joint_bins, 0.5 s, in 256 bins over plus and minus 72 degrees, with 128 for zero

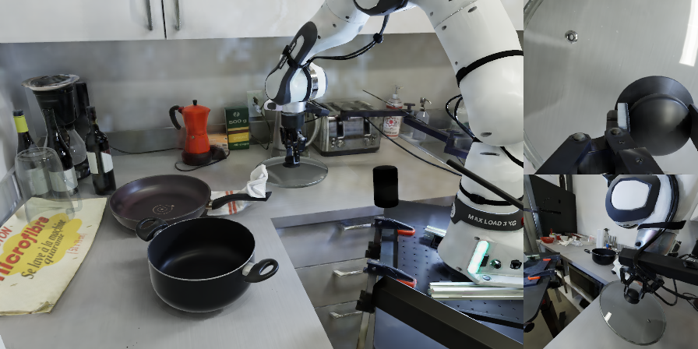R joints -22 36 -16 -108 13 142 -89, 493 -390 127, -3 -1 -100, -69 73 1, 46. Camera 225 808 631, 27 -87 -42, -95 -30 0

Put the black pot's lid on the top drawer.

125 139 132 132 130 135 127 17
